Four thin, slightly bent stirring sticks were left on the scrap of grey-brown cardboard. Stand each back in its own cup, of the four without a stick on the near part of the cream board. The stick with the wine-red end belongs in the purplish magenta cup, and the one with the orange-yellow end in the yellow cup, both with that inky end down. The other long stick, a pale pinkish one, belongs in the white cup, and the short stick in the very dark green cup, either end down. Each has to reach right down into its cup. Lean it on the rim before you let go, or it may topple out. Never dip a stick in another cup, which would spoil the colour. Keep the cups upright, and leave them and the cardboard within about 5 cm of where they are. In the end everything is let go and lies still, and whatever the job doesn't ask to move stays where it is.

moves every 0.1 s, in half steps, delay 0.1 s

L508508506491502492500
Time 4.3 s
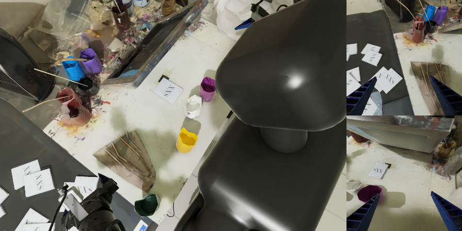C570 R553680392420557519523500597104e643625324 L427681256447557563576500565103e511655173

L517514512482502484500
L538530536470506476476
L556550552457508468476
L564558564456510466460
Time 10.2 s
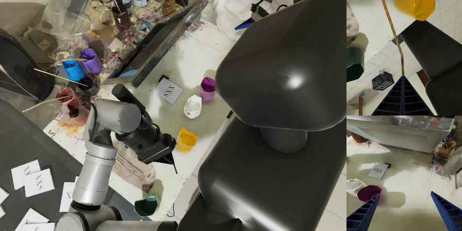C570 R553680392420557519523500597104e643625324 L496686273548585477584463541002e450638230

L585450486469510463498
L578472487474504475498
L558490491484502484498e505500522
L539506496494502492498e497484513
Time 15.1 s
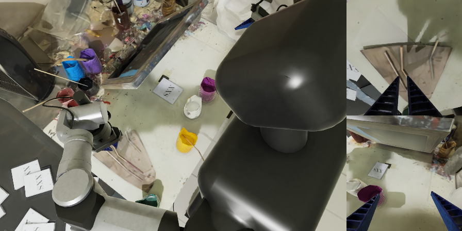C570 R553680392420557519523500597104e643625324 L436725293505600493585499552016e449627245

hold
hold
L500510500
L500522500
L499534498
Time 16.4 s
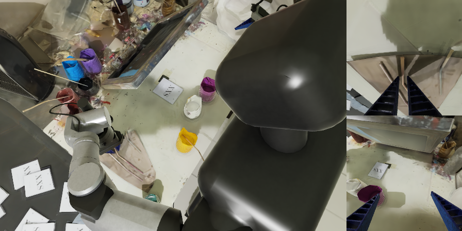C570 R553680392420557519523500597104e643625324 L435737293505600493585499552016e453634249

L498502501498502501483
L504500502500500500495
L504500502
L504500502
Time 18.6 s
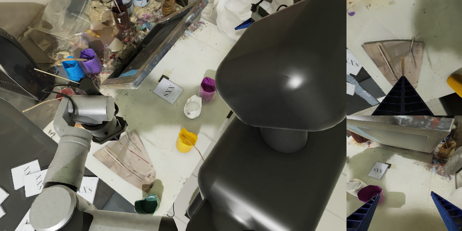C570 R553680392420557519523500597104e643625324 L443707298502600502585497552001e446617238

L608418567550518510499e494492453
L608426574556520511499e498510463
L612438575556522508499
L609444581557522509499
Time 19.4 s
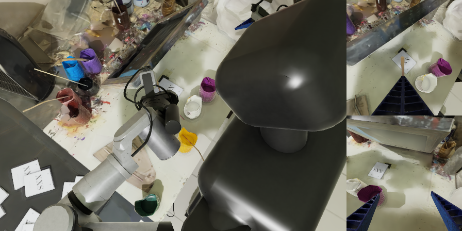C570 R553680392420557519523500597104e643625324 L487677336499563577597483515001e447627232

L587484607541518505499
L584494607535518505499
L574504598524512504499
L565512587515506503499e568560560
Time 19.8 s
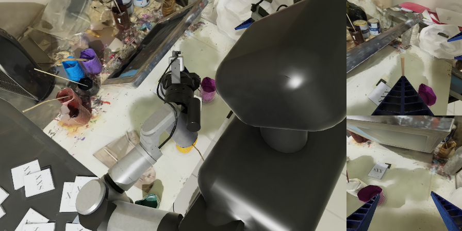C570 R553680392420557519523500597104e643625324 L506673359510538592599485496001e457646243

L547508562510504502499e554542543
L525510536
L508506516
L502500506
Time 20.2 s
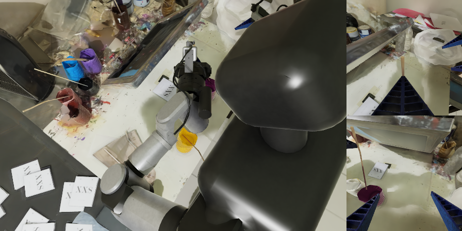C570 R553680392420557519523500597104e643625324 L515674370512533594599486493001e467653252

hold
hold
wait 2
L502514496500498500499
L506528492500494500499
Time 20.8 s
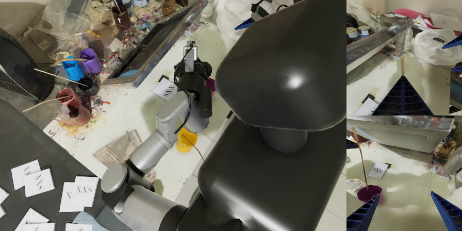C570 R553680392420557519523500597104e643625324 L515675370511532594599487493001e468654252

L513554484499490498499
L516570482499488498499
L518580485499494498499
L519576489
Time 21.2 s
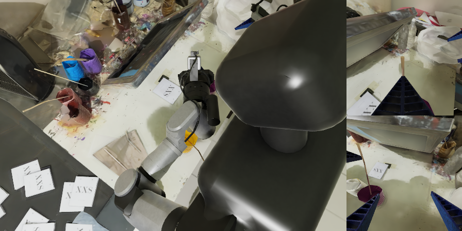C570 R553680392420557519523500597104e643625324 L518685368505532595599487499001e475661249

L515566493
L515556496
L510540497
L506530495
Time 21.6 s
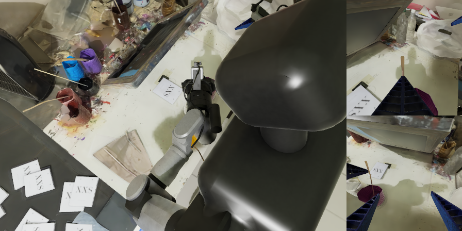C570 R553680392420557519523500597104e643625324 L521697367505532595599487499001e481667246

L505518496
L503512497
L502504499499500498517
L502502499499500498517
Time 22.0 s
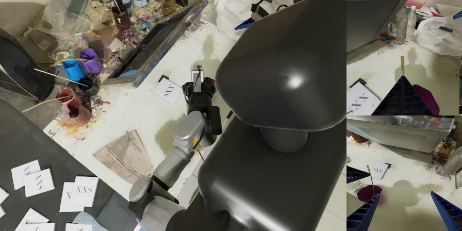C570 R553680392420557519523500597104e643625324 L521700367505532595599487499004e483668245

L500500500500500500511
hold
hold
hold
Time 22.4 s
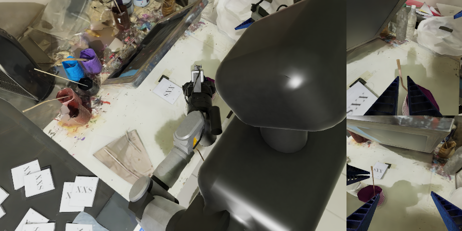C570 R553680392420557519523500597104e643625324 L521700367505532594599487499017e482668244

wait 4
L499488483
L495476465
L469466432497498500500
L446460404493494498500
L424472399486486496500
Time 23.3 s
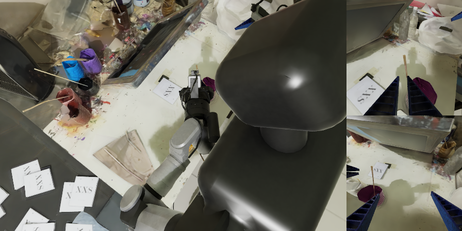C570 R553680392420557519523500597104e643625324 L518696359504533594599487500017e477667239

L414482403482482494500
L405500405472474492500e471478431
L403514406464468491500e485484448
L405526408460464489500
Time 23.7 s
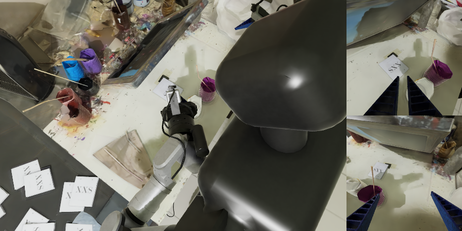C570 R553680392420557519523500597104e643625324 L499695337493548587597485517017e467661223

L405534408456462487500
L413542408453460487500
L414548410452460486500e495496507
L420564410453464484500e498500501
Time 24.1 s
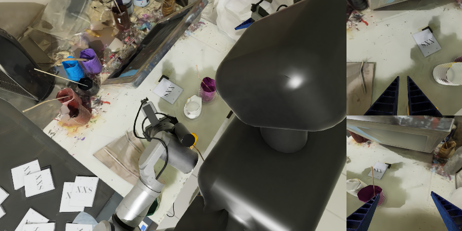C570 R553680392420557519523500597104e643625324 L480703316477576561586487548017e463657220

L423574411453464484500
L435576422464474488500
L444568442477482491500
L466556456485490494500
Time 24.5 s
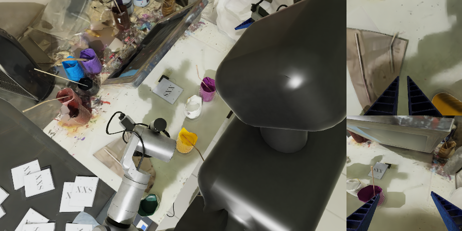C570 R553680392420557519523500597104e643625324 L464719297476594526571498571017e462656219

L477538475494496499500
L491520489
L496508493
hold
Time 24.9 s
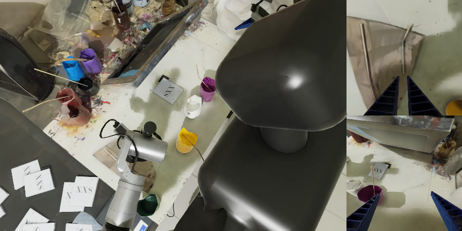C570 R553680392420557519523500597104e643625324 L460726293477595521568500573017e463656216

hold
L500512497
L500524497
L502536496
L503540497
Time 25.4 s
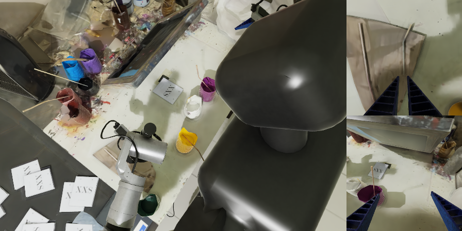C570 R553680392420557519523500597104e643625324 L460729293477595522569500573017e464657216

L503536497
L503530497
L502522499
L503516497
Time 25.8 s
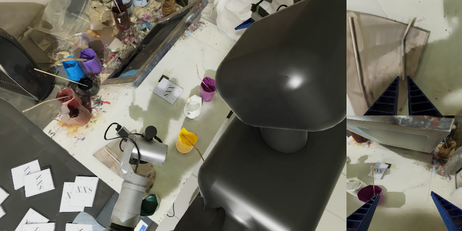C570 R553680392420557519523500597104e643625324 L460735293477595521569500573017e465658216

L502510499
L502508499
L502504499499500498482
L502504499499500498482
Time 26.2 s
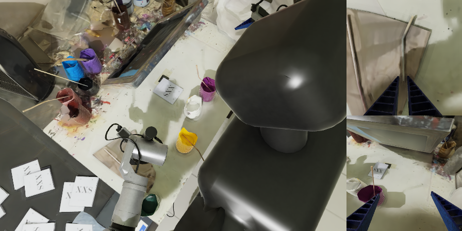C570 R553680392420557519523500597104e643625324 L460737293477595522569500573011e466659216

L496504493497500500495
L496504493
L498504494
L498504494
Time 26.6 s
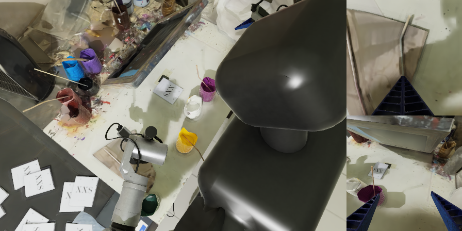C570 R553680392420557519523500597104e643625324 L460737293478595522569500572002e466659216

L498490494
L498476494
L498440501
L501412507
L499422511e487486503
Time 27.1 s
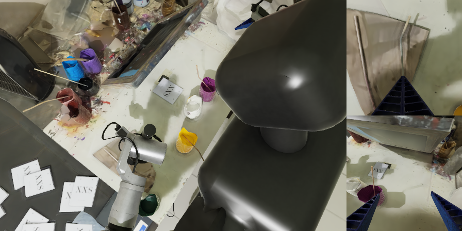C570 R553680392420557519523500597104e643625324 L460729291478596519568501573002e464657216

L501444510e490490503
L504472505
L499488506
L500498503
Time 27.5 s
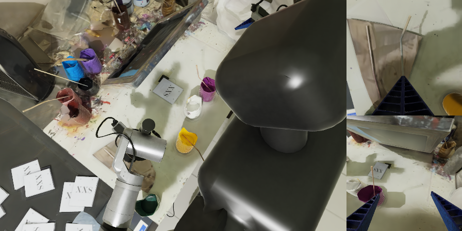C570 R553680392420557519523500597104e643625324 L460720292477595520569501573002e462654216

L501498504
L501498504
L500498503
L501498502
hold
L505486488
L508474475499498498498
L518452446492498491498
L525434424486498483498
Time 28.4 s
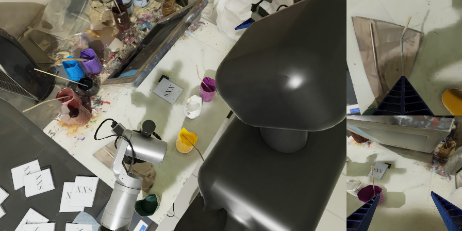C570 R553680392420557519523500597104e643625324 L462716288479596519568500573002e460652214

L525428417482494479498e460432471
L526432419478494474498e458424475
L523432418473494471498
L528434414471492465498
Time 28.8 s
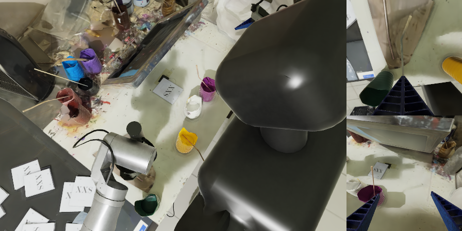C570 R553680392420557519523500597104e643625324 L469702270499600502566499576002e454640208

L530436408469490460498e483438470
L536438400466488456498e485434463
L538448395466488456498
L541458393467490457498
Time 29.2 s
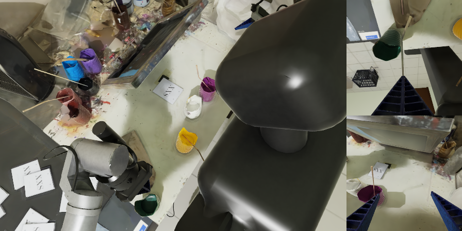C570 R553680392420557519523500597104e643625324 L476689252527595482560498580002e451630203

L532476401475492466498
L524490410482494476498
L517498436490496488498e511450460
L508504460496498495498e505446475
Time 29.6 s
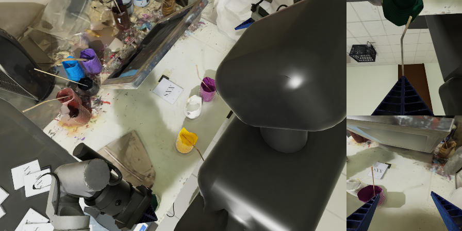C570 R553680392420557519523500597104e643625324 L484683231551580468556498583002e453623193

L503502479
L502500493
hold
hold
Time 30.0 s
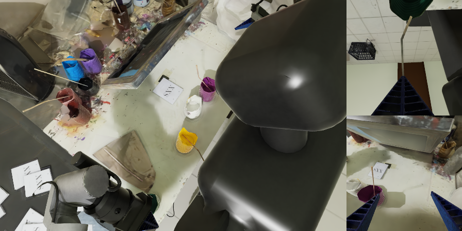C570 R553680392420557519523500597104e643625324 L484684226553578467555498584002e454617190

hold
L500514503
L497526505
L492546515499500498498
L490562519e487528534
L490566519e487522537
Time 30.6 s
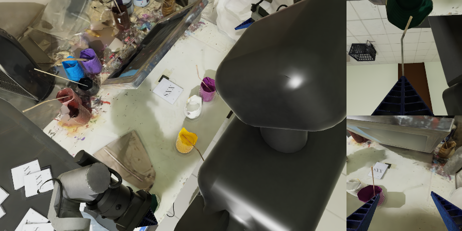C570 R553680392420557519523500597104e643625324 L483691229553578467555498583002e453621192

L486566517
L490558516
L492548515
L495534509e492506525
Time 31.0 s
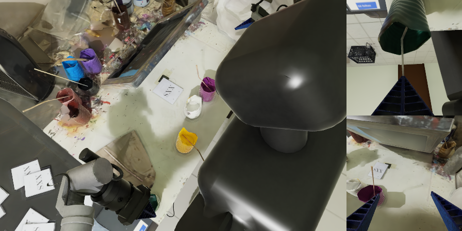C570 R553680392420557519523500597104e643625324 L481703233553578467555498583002e452627199

L497524505e490494522
L494514502
L497510503
L498504501499500498516
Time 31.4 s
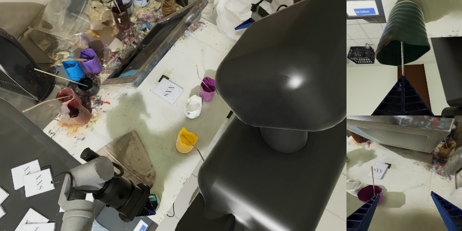C570 R553680392420557519523500597104e643625324 L481708234553578467555498583002e451628202

L497502500499500498516
L499500498500500500511
hold
hold
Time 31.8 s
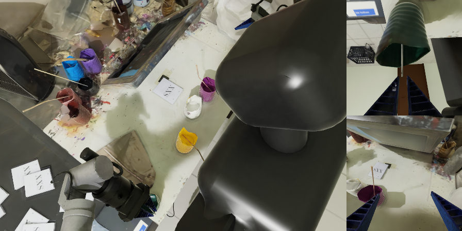C570 R553680392420557519523500597104e643625324 L480708234554578467555498583016e450628202

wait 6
L491484511500500503500
L482468523501500504500
L465468558519500526500
L454478582531500547500
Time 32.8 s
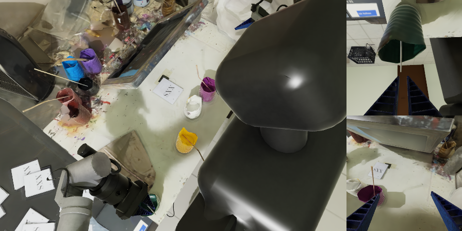C570 R553680392420557519523500597104e643625324 L477705238550581469554499584016e450626203

L451498588536502556500e495458491
L453520584537502557500e499478490
L457542570534502553500
L462558563531502547500
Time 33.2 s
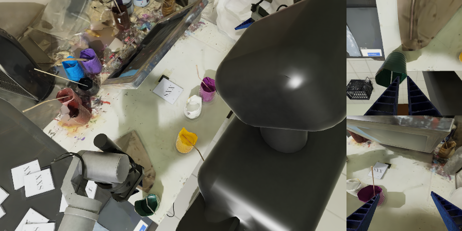C570 R553680392420557519523500597104e643625324 L465707256511599493553500585016e449620201

L471574550523502533500
L476584540516502523500
L484568521507500512500
L494548508
